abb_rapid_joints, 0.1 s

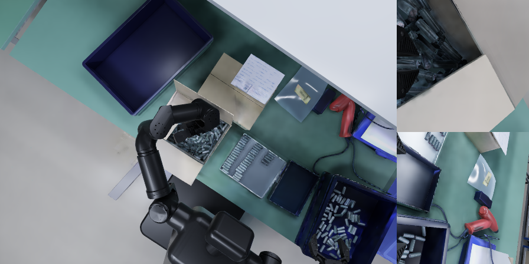R joints 27 -20 -76 -154 0 74 96, 260 -445 290, 74 32 -59, 39 -92 0, 108. L joints 68 132 44 -96 -30 -76 -54, 285 367 82, -26 29 -92, 55 83 11, 18. Camera 274 252 1513, 4 3 -100, 55 -83 0
T_ROB_R: MoveAbsJ [26.5,-20.3,-76.4,-154.3,-0.1,73.5,96.4], vmax, fine, tool0;
T_ROB_R: g_MoveTo 107.8;
T_ROB_L: MoveAbsJ [68.5,132.1,43.7,-96.1,-30.1,-75.7,-54.1], vmax, fine, tool0;
T_ROB_L: g_MoveTo 18.3;

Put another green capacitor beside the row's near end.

T_ROB_L: MoveAbsJ [70.2,131.1,45.0,-96.3,-33.0,-75.5,-52.9], vmax, fine, tool0;
T_ROB_L: g_MoveTo 17.6;
